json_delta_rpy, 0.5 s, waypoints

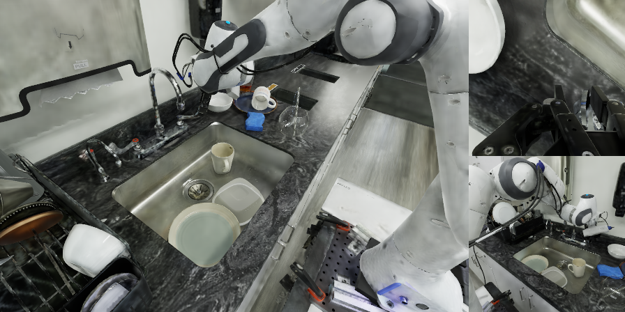R 760 -129 84, 36 -6 -93, -54 80 -26, 33. Camera 214 455 542, 41 -64 -66, -81 -59 7

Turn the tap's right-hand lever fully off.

{"arm": {"position": {"x": 21.6, "y": -12.6, "z": 0.8}, "rotation": {"roll": -2.8, "pitch": 1.6, "yaw": 7.9}, "grip": 0.37}}
